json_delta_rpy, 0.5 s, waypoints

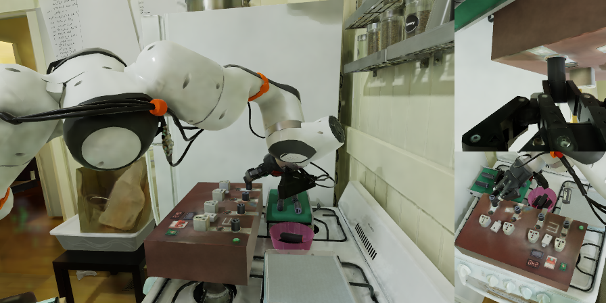R 669 220 158, -22 82 -52, -96 -27 -1, 21. Camera 278 -530 420, 38 90 -20, 92 -39 -4

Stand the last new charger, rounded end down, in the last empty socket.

{"arm": {"position": {"x": 1.5, "y": -1.1, "z": -4.8}, "rotation": {"roll": -1.2, "pitch": -0.5, "yaw": -0.8}, "grip": 0.00}}
